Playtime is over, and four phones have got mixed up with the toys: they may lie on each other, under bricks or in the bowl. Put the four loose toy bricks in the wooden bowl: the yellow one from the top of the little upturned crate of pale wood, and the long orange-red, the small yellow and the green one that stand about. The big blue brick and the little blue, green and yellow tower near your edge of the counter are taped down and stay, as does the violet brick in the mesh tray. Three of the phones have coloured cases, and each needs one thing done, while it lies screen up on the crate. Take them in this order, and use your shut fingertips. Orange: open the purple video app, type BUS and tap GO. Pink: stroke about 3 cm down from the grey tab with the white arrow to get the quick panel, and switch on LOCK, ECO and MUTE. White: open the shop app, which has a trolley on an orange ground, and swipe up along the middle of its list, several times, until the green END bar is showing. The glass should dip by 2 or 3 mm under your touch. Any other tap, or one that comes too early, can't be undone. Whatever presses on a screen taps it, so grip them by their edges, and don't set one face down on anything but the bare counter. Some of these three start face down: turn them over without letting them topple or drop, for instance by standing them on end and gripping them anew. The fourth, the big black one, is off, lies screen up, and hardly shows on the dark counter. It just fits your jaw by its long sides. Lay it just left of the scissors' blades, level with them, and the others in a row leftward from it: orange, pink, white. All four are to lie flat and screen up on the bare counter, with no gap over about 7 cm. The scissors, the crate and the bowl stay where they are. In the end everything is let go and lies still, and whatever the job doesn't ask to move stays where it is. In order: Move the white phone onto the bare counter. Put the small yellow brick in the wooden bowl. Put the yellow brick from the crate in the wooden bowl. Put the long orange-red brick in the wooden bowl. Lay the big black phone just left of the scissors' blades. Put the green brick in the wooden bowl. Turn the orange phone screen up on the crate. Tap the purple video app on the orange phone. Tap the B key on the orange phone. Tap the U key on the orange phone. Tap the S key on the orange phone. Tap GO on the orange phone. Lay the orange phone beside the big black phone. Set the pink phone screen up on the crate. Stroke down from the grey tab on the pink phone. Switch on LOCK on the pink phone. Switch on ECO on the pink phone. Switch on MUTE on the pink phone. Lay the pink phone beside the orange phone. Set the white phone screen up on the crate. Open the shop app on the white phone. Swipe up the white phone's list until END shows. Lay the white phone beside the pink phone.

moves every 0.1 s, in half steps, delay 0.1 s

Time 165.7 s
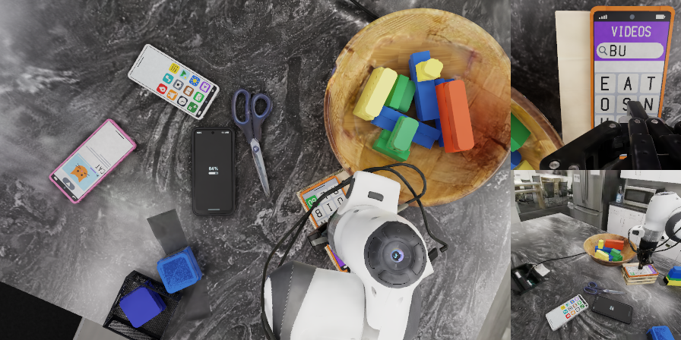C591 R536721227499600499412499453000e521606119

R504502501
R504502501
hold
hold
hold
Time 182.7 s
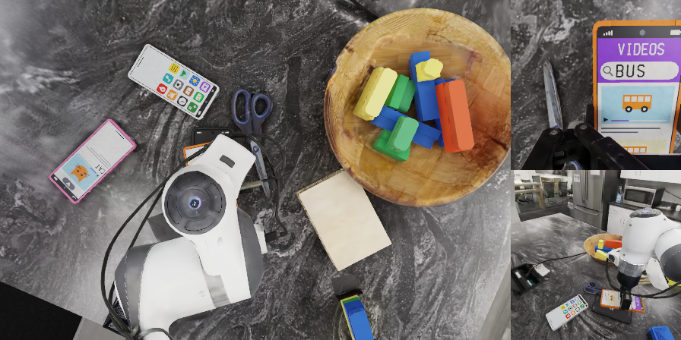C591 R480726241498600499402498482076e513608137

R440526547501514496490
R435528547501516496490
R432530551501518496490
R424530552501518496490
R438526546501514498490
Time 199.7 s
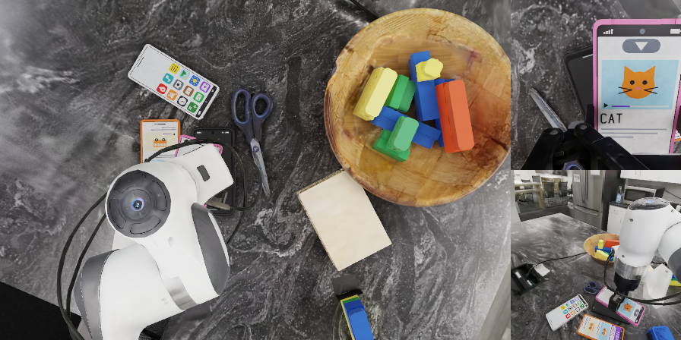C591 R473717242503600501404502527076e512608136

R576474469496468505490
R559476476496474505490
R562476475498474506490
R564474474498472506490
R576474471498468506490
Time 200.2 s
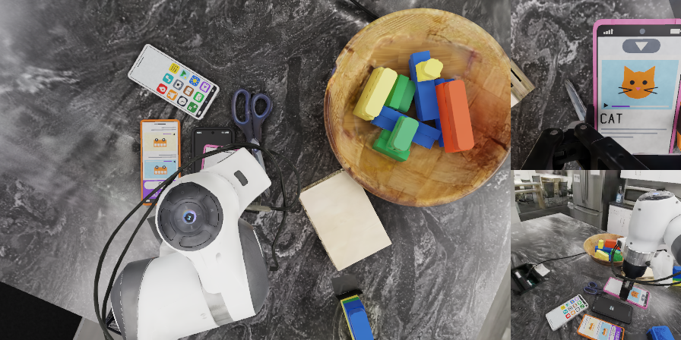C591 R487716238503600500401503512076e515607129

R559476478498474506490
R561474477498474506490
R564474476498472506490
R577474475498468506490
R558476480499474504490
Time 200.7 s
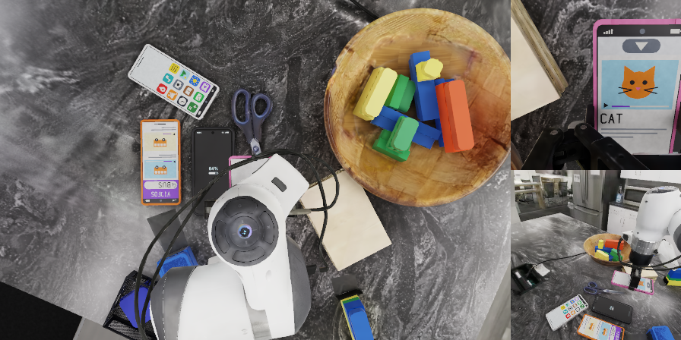C591 R501714234502600499400502496076e518606123

R563476479499474504490
R567474479499470504490
R580474478499466502490
R565474484501474502490
R570474484502472501490
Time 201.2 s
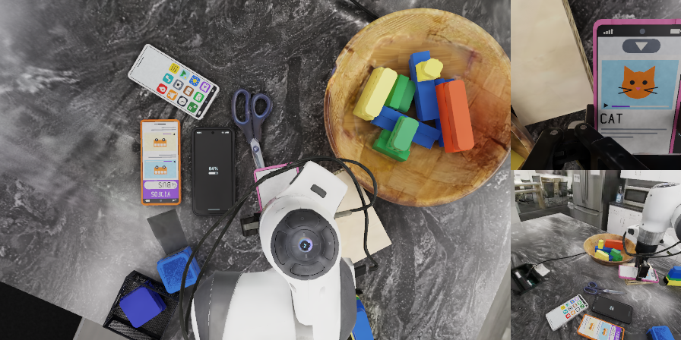C591 R514713230500600499402500481076e521606117

R577474482500470500490
R588472479501466498490
R572474484501472498490
R574482483501472498490
R577490482501470498490
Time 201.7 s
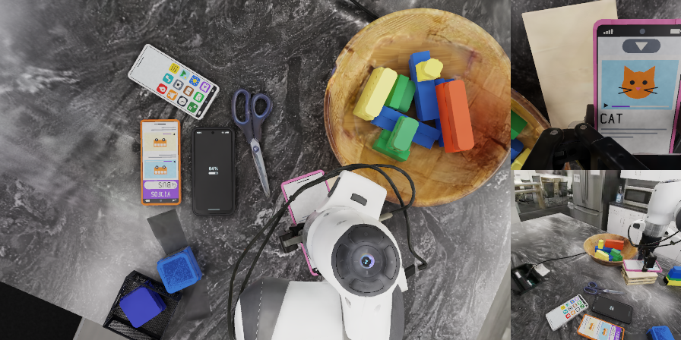C591 R527711227499600499406499467076e523606113

R579494482501470498490
R558518488501478498490
R534534498502484499490
R517542507503490497490
R511538512503492497490
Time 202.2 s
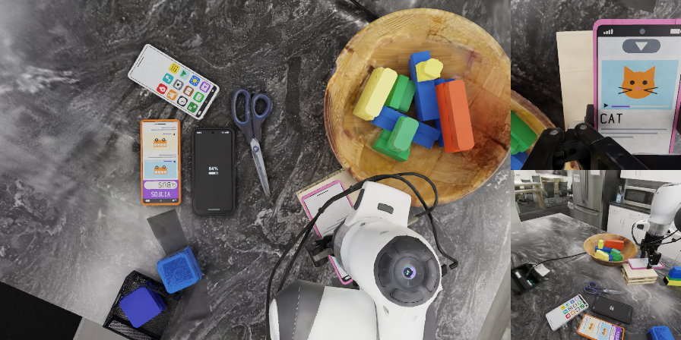C591 R537715222499600498410498456076e524606112

R512534516503494497490
R514528521503494497490
R516524522503494497490
R516516522503494497490
R514514521503494497490
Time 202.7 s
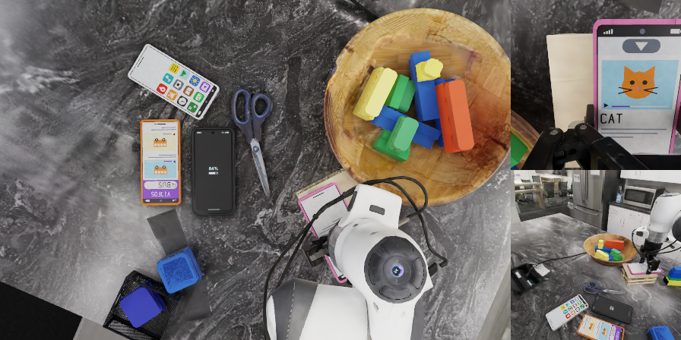C591 R537723221499600498410498456076e524606114

R514512523503494497490
R514512523503494497490
R514514523503494497490
R514510521503494497490
R514504521502494499490
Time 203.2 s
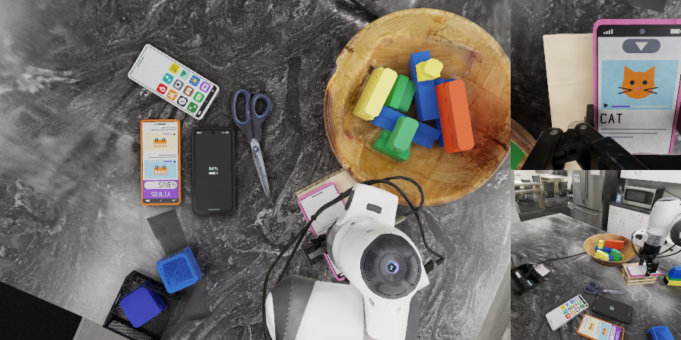C591 R537726221500600498410499455076e524606116

R514500521504494499490
R514496523504496499490
R514494523504496499490
R512494522
R511494520
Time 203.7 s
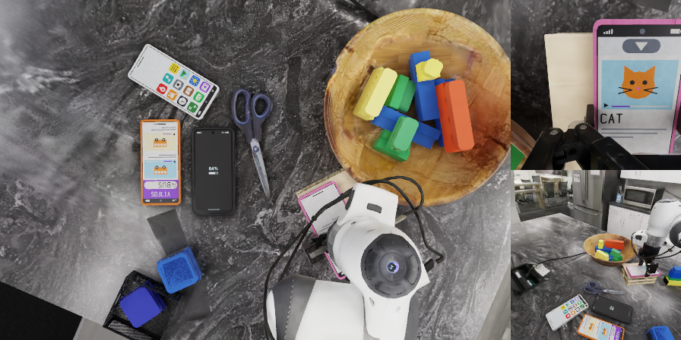C591 R537727222500600499411499455076e524606117

R508496515
R503496511
R500498508
R496500505
R496500501
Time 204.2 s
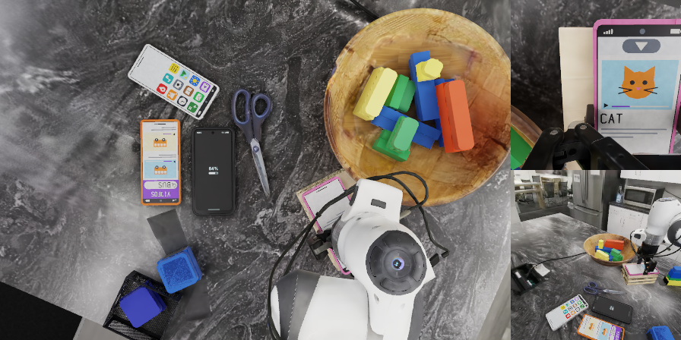C591 R539726224500600500412500453076e524606118

R496500499
R497498497
hold
hold
hold
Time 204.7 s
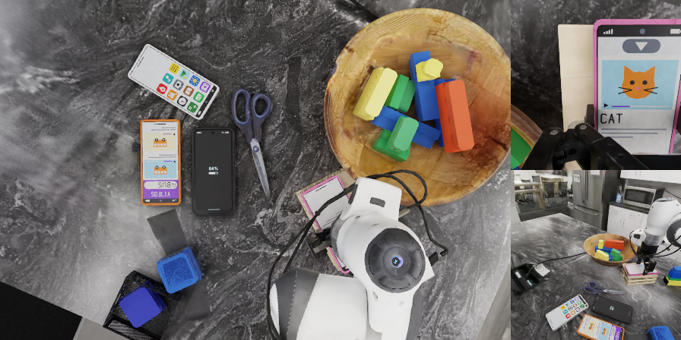C591 R539726224500600499411500454076e524606119

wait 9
R499502498
R499506498
R499508498
R499510498
R499510498
R499510498
R499510498
R499510498
R501508498500500500514
R500506500501500498512
R501504502501500498512
R501504504501500498506
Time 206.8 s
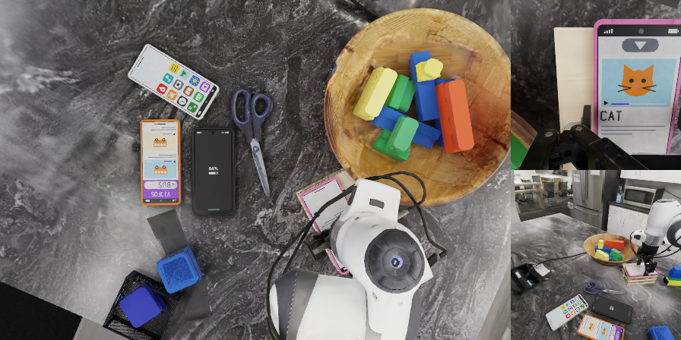C591 R538727224500600499411499454085e524606119

R501504504
R503504503
R501504502
R502504501
R502504501
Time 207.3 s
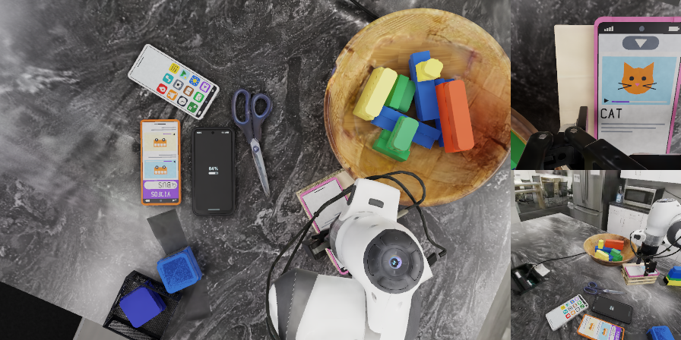C591 R538727224500600499412500453088e524606119

R502504501
hold
R502488501
R502474501
R502456499500500500460
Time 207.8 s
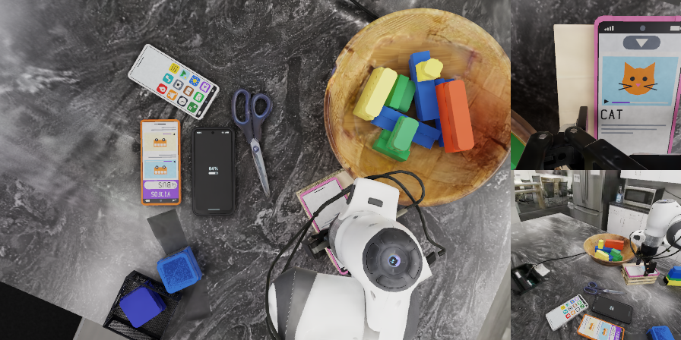C591 R538728224500600499412500453088e524606119

R502438499500500500460
R511438476498500499460
R520446456498502499460
R526464441498500499460
R526480437498500499460
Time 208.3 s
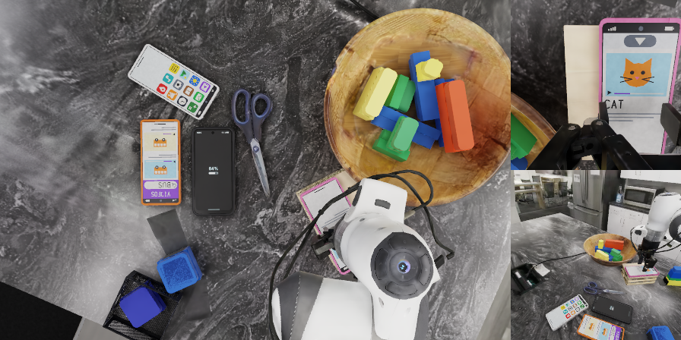C591 R540721224500600500411500454049e524606115

R521490437498498499460
R517496443498498501466
R511494455498498501476
R512492462498496501486
R510492466
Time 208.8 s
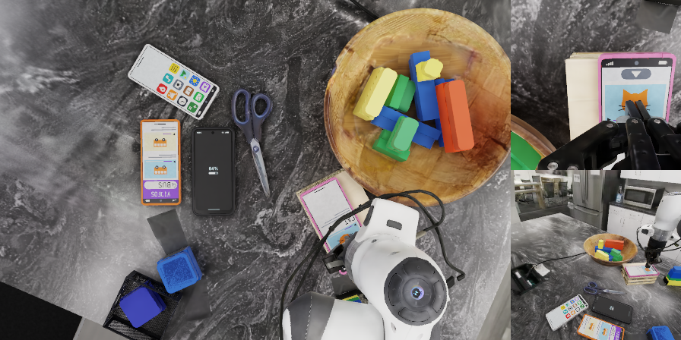C591 R543721217500600500411500455002e524606109

R513492464
R514494462
R514494462
R510492466
R506490473
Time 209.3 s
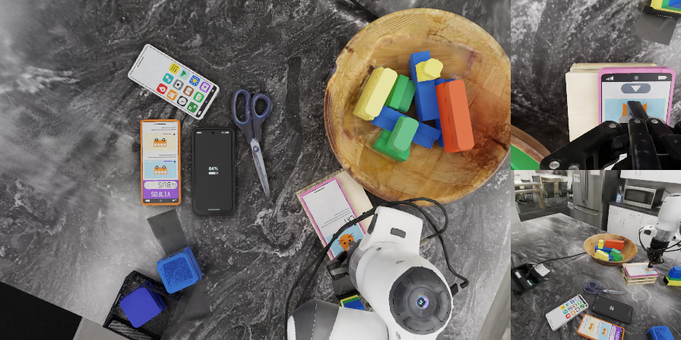C591 R545722214500600499411500455000e524607107

R504490478
R504490480
R505490483
R503490484
R502492488
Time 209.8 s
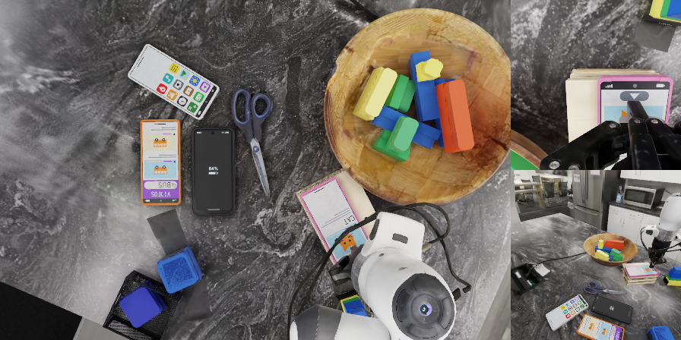C591 R545722212500600499411500454000e524607105

R498494493
hold
hold
R499502502
R499502504
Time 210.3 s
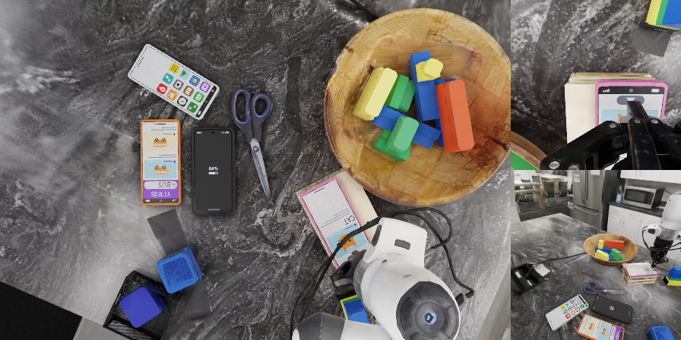C591 R545720210500600499412500453000e524607102

R499502504
R499502504
R499502504
R499502504
hold
hold
R501502502
R501502502
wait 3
R501500504
R501498504
R501498504
hold
hold
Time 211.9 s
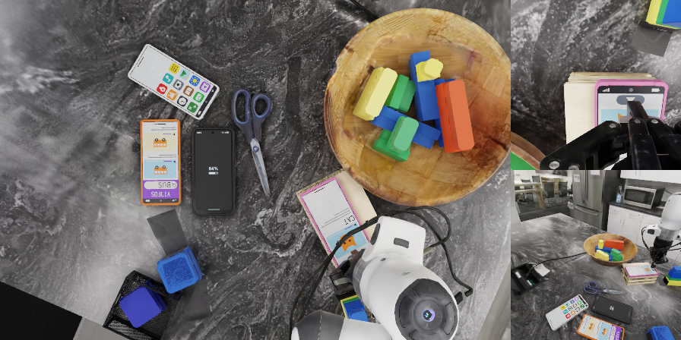C591 R545721211500600499412500453000e524607103

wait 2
R499510498
R497518495
R497526495
R497532495
R497536497
R497536497
